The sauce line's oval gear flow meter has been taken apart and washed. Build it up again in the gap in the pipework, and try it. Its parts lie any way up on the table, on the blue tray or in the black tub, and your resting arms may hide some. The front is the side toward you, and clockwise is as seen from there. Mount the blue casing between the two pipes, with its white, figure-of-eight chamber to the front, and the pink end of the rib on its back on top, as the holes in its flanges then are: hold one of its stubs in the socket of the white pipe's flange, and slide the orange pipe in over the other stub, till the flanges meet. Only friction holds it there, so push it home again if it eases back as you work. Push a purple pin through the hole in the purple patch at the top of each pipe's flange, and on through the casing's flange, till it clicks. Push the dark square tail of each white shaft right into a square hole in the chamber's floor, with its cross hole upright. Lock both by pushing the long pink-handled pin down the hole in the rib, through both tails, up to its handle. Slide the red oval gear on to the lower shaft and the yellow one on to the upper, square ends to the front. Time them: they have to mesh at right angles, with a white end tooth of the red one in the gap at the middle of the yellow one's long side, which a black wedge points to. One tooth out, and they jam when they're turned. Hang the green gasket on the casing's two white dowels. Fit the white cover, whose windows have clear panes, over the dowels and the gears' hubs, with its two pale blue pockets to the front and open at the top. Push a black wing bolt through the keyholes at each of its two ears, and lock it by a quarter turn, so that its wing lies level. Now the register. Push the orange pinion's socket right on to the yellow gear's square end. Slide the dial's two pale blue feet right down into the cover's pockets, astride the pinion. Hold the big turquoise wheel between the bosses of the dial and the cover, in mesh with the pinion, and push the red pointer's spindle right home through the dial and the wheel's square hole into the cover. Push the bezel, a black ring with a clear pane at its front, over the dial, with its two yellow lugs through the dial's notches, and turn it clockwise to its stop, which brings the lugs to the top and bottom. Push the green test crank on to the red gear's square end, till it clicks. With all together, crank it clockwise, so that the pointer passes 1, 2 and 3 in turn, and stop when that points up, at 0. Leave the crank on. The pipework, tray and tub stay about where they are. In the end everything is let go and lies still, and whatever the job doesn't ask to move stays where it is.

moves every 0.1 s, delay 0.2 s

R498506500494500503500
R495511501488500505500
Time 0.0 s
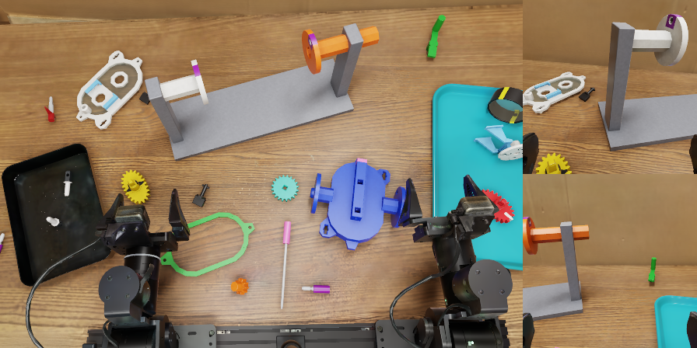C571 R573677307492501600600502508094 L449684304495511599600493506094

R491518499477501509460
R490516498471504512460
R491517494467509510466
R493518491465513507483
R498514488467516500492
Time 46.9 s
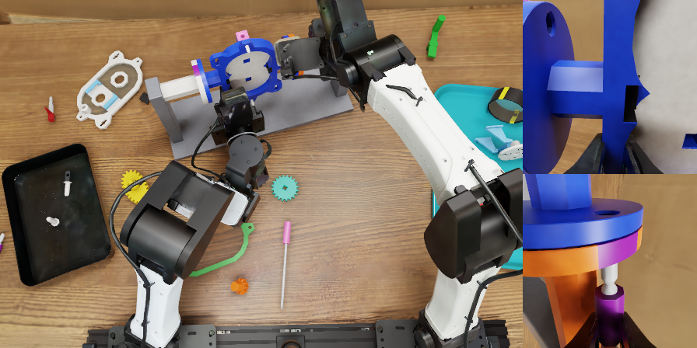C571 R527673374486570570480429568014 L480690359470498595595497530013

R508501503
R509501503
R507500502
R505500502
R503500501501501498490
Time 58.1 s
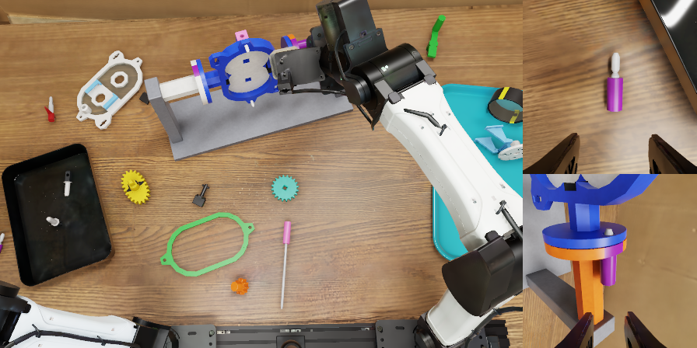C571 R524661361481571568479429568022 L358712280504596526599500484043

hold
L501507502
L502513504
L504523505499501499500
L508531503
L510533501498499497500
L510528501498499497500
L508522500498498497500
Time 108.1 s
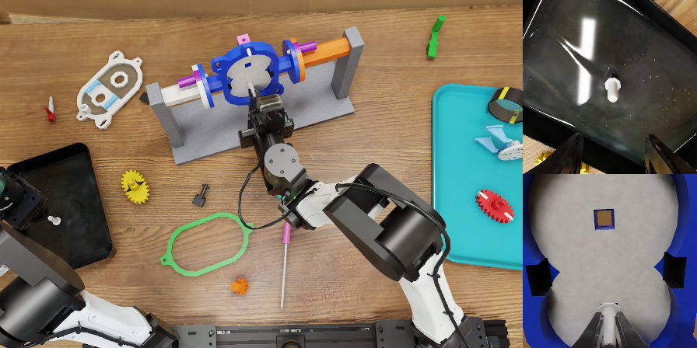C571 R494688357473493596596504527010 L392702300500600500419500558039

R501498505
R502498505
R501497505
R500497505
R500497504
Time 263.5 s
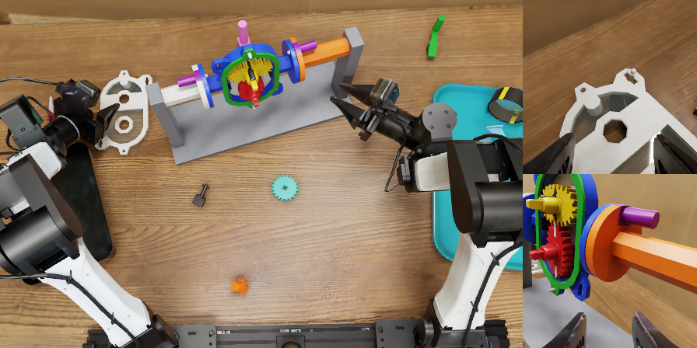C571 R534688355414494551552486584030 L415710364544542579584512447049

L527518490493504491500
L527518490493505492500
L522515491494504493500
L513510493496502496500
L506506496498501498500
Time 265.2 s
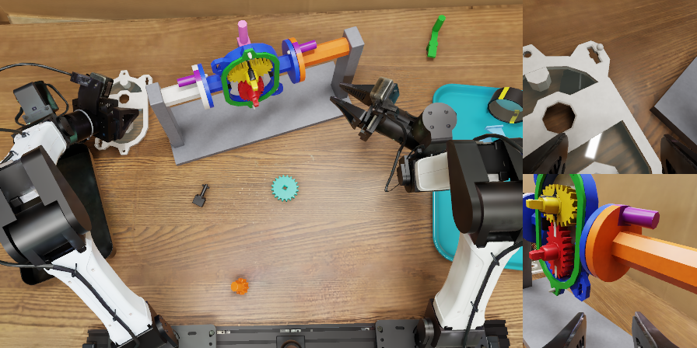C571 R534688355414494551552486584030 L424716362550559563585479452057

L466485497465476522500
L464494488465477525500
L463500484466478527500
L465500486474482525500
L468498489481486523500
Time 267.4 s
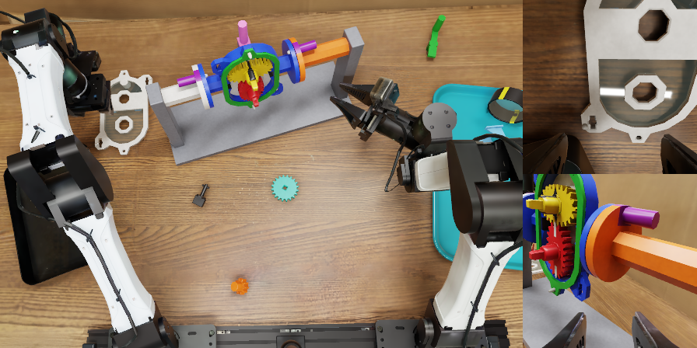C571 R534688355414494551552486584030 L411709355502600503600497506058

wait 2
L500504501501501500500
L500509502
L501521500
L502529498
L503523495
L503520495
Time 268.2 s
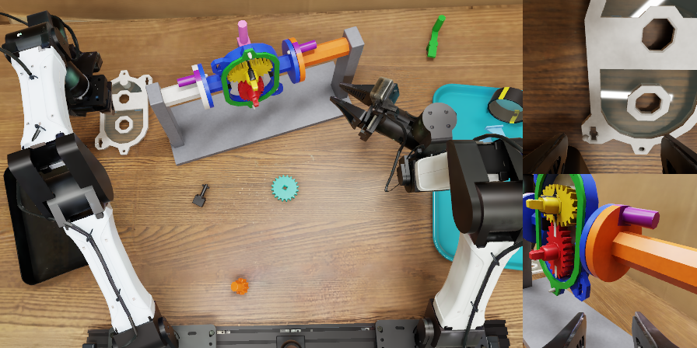C571 R534688355414494551552486584030 L410713357502600504600498506058

L503519497
L504520496
L504515496
L504514495
L504515496
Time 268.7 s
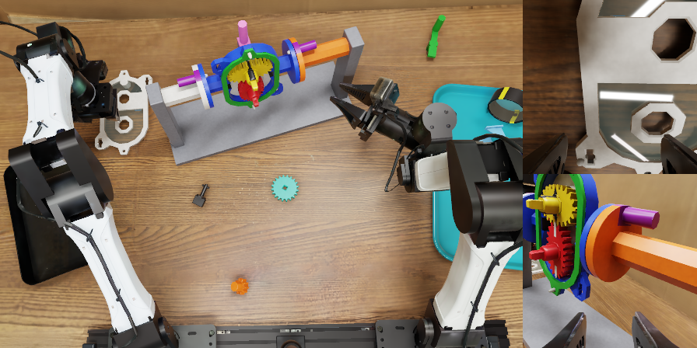C571 R534688355414494551552486584030 L410720357502600504600497506058

L504513495
L504511495
L504509495
L504510496
L504511496
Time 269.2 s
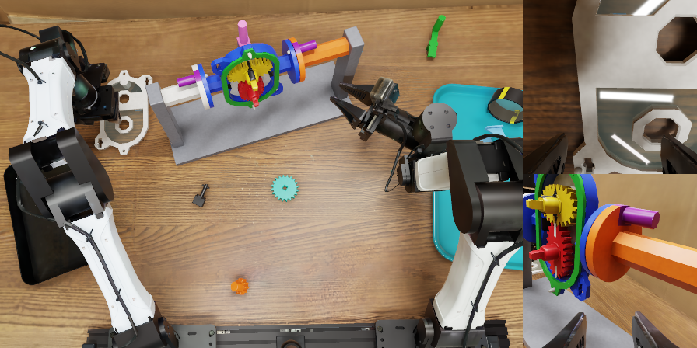C571 R534688355414494551552486584030 L411722357502600504600497507058

L504514496
L504517495
L504515494
L505514494
L504512495
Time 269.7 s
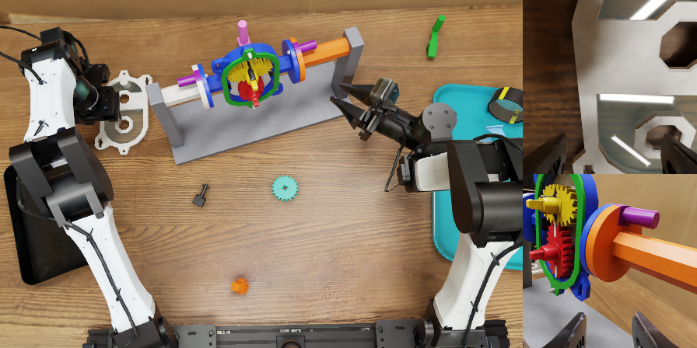C571 R534688355414494551552486584030 L410723357502600505600498507058

L504511496
L504510495
L504510495
L504509495
L504508495
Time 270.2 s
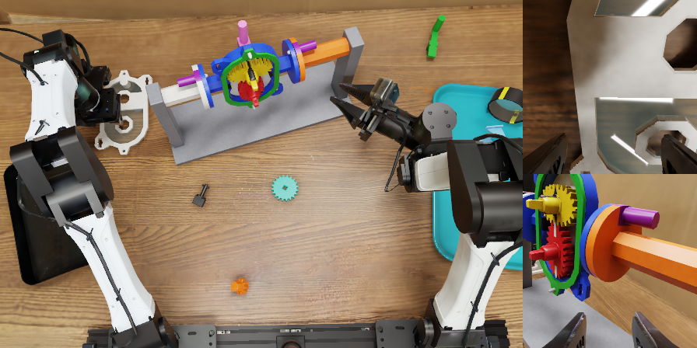C571 R534688355414494551552486584030 L410725357502600504600497507058

L504505496
L503502499
L502501500
hold
hold
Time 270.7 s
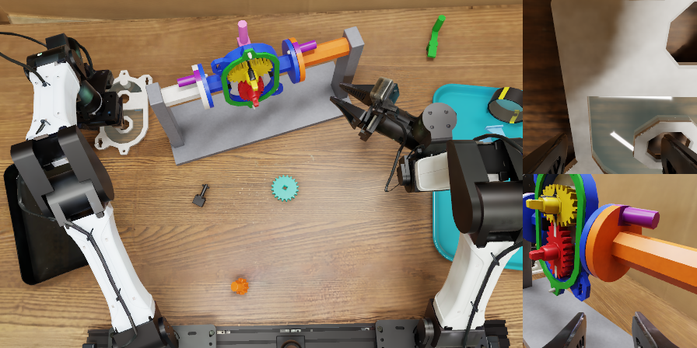C571 R534688355414494551552486584030 L411727356503600503600497506058

hold
hold
L500500500501500500476
L500500500501500500476
L500498500500500500488
L500498499500500500488
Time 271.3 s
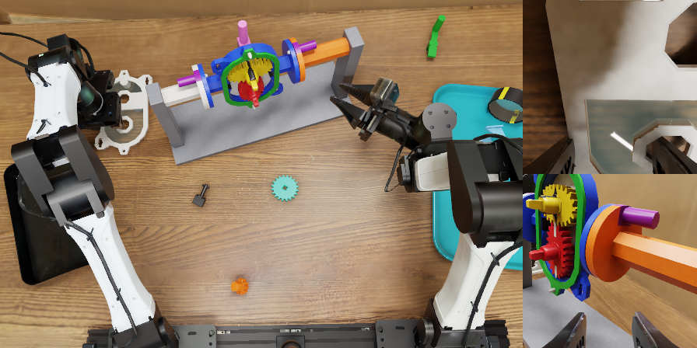C571 R534688355414494551552486584030 L412727356503600503600497506047

L500498500500500500488
L500498500
hold
L500498500
hold
L500495499
L500492499
L499482500
L499472500
L497458501
L494446508505500501490
L492446514508500502490
L492455514509500503490
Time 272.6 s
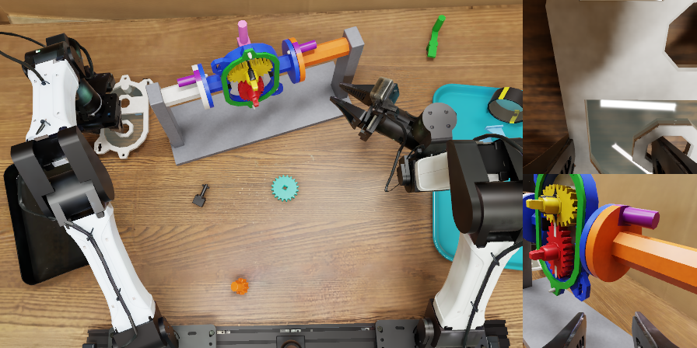C571 R534688355414494551552486584030 L413725352505600496600495506047

L494471510507499502490
L495479507505499501490
L495481507505500501490
L495484508506500501490
L495487507505500501490
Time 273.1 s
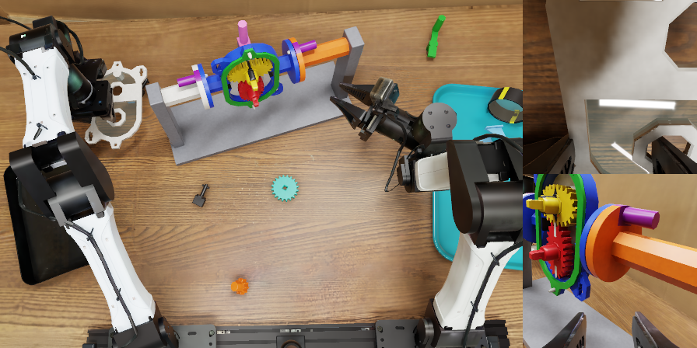C571 R534688355414494551552486584030 L412713354504600499600496506047

L495487506505500501490
L496487506504500501490
L497489505504500501490
L498492504503500500490
L500496500
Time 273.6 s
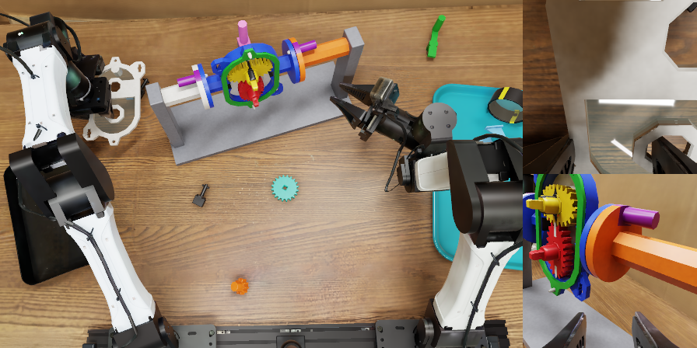C571 R534688355414494551552486584030 L411711355503600501600497506047

L500496500
L500496501
L500496501
L500496501
L499496501
L499497500
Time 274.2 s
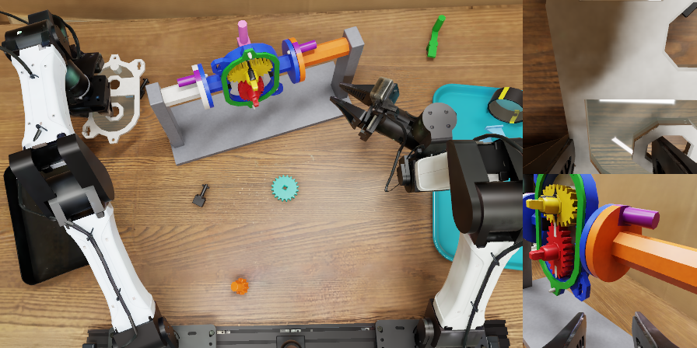C571 R534688355414494551552486584030 L412710355503600502600497505047

L499497500
L499498500
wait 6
R496492493501498500500 L502490495502500495490
R491483486503497500500 L504481490504501490490
R485466469506494500540 L509460481510502480490
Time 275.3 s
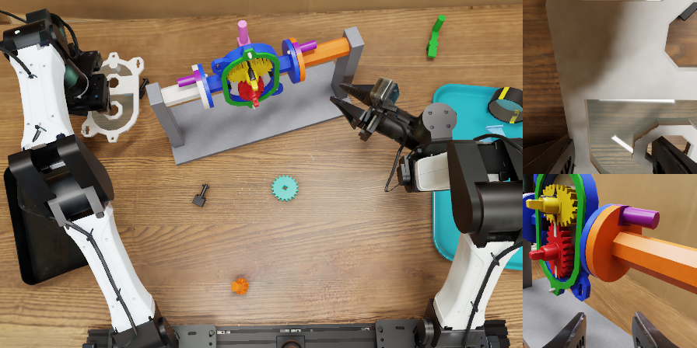C571 R534687355414493551552486584030 L411709356504600503600496505047

R481454456508492500540 L515448472514504472490
R480449446509490500540 L524443472517508470490
R481451441509490500525 L531443478520511471490
R483459436508489500513 L546453492520522480490
R485465433508489500500 L556462504520530490490
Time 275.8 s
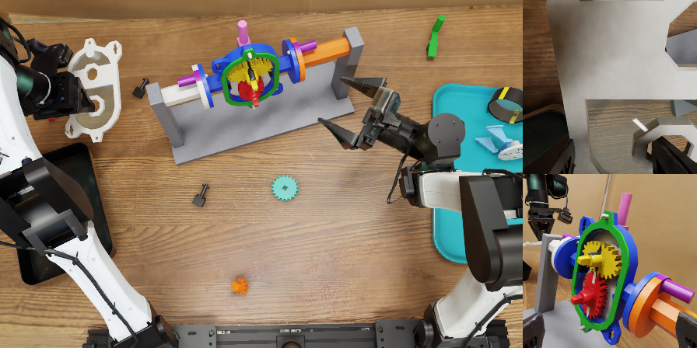C571 R528670340410488543544475586087 L412687346526594521596473502047

R488472430508489500500 L562470510520537499490
R490477428508489500500 L567473512520541505490
R493485427507489500500 L566471510521542509490
R495490427507489500500 L562467508523542512490
R497498442505491500500 L560464504524541513490
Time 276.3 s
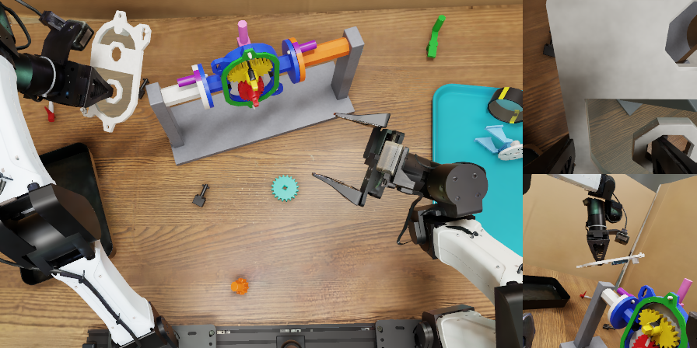C571 R522652310405481526531460586093 L431669347540586532587475458047

R498502457503493500500 L559464500524541513490
R499507481499497500500 L558466496524541514490
R499507494497499499500 L557468494524540514490
R499507502495500499500 L557469490524540515490
R499506502496500500500 L555469487525539515490
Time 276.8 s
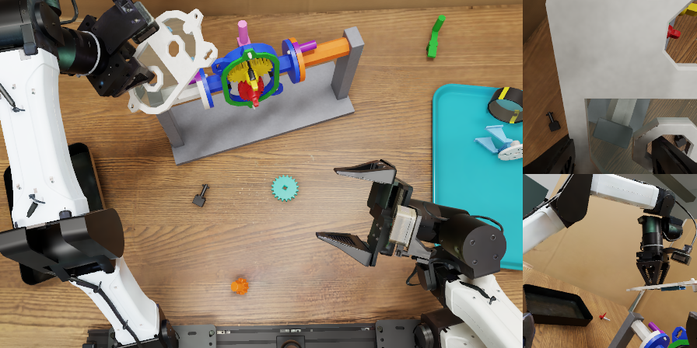C571 R522649288403478513523450584093 L454651347543582538555510417047

R499506502 L554470482525539515490
R499506503497500500500 L552470480526538515490
R500506503497500500500 L550470477527538515490
R500503502 L549470476527537515490
R500502501 L545478476523534511490
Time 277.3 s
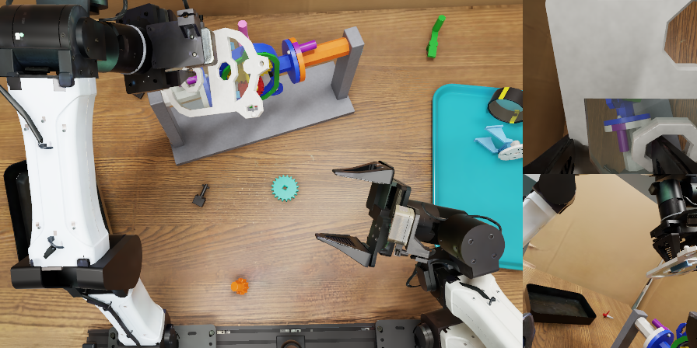C571 R521650288403479513522452585093 L474636340549576543510544411047

L542487475518530508490
L536508479505523500490
L533527482494518493490
L529545483483514488490
L528552480477512485490
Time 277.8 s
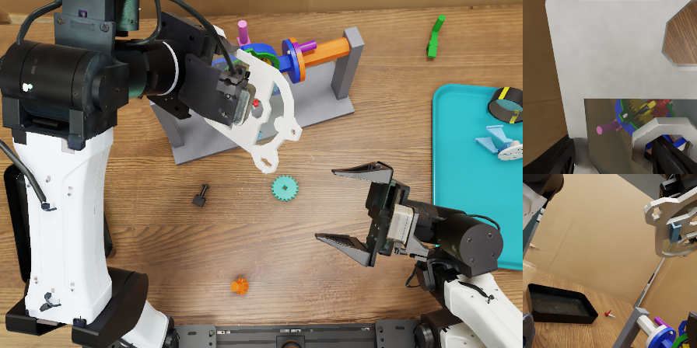C571 R521651289403479513522453586093 L491622326559567545470570436047

L527553473475511483490
L526550468475509481490
L523549463474508480490
L521548460473507480490
L518541466475506483490
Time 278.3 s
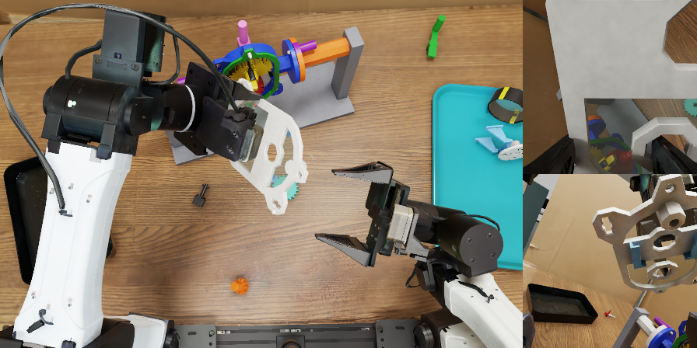C571 R521651289403479513522453586093 L498640316575562524472562427047

L515533472478505485490
L511522484484503489490
L509515491487502493490
L508511496489502495490
L507512498490502497490
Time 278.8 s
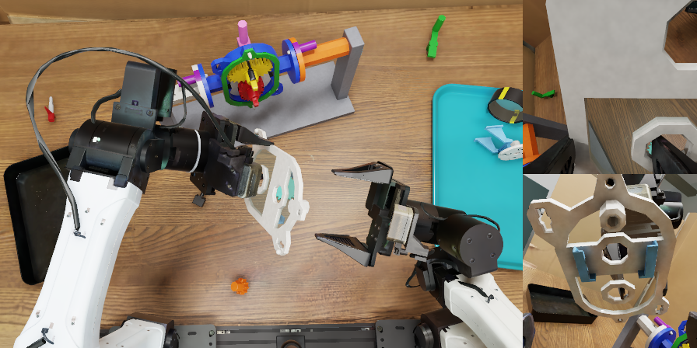C571 R521651289403479513522453586093 L502650305585552509476552418047

L506513498490501497490
L506513499491501498490
L504513500491501498490
L504510501494501499490
L503508501496501500490
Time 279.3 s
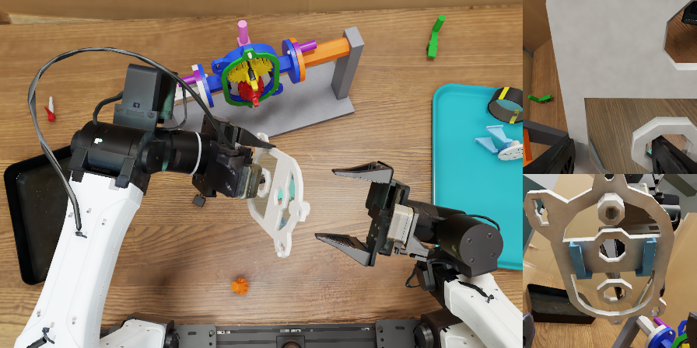C571 R521651289403479514522453586093 L503651304586550507478550416047

L502505500
L502502500
hold
hold
hold
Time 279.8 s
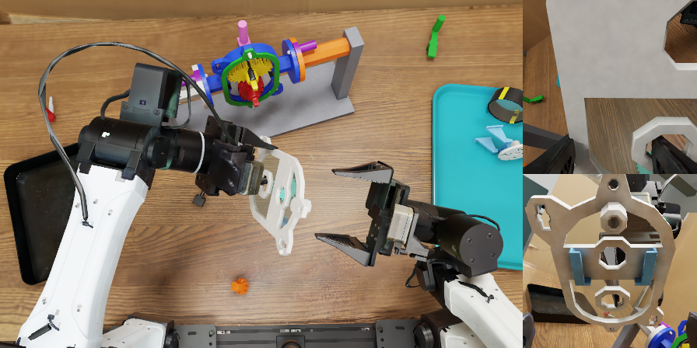C571 R521651289403479514522453586093 L503653304586550504477546414047

hold
R494497502
R488495503
R482491505
R480484506505502501500
R482480507507503502500
R488482508507504502500
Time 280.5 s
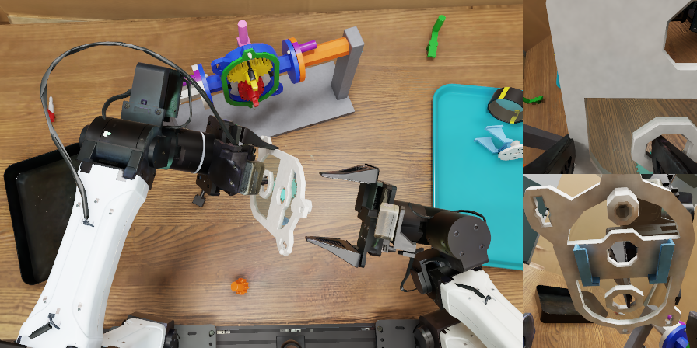C571 R517652288403481512519459589093 L504653304587550504477546414047

R490485508505504502500
R490487508504503501500
R491487507504502501500
R495488506505502501500
R498489504504502501500
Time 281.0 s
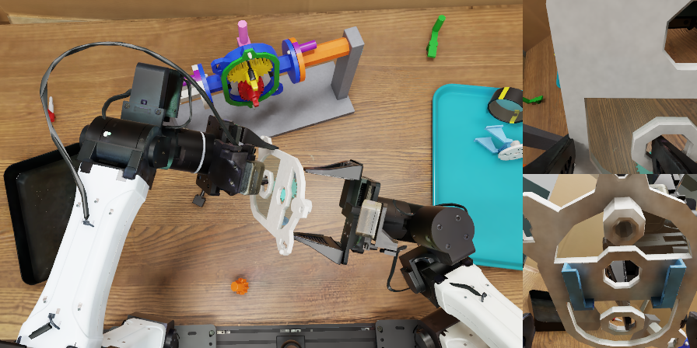C571 R512650289403480513521457588093 L504653304587550504477546414047

R497489503504501501500
R496489502504501501500
R494489503504500501500
R492488504504500501500
R493488504503501501500
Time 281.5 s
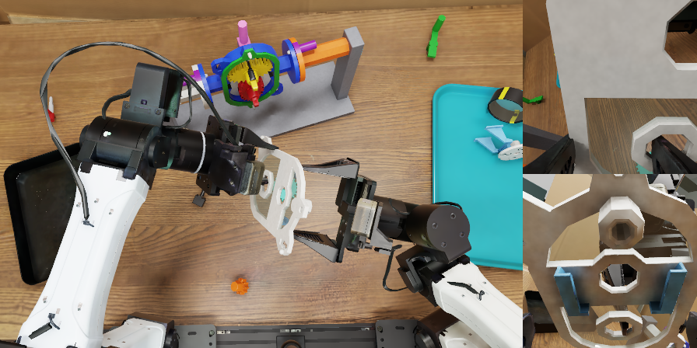C571 R510650290403479514522456587093 L504653304587550504477546414047

R495487503504501501500
R496488503504501501500
R497488502504501501500
R497489502503500500500
R498490503503500500500
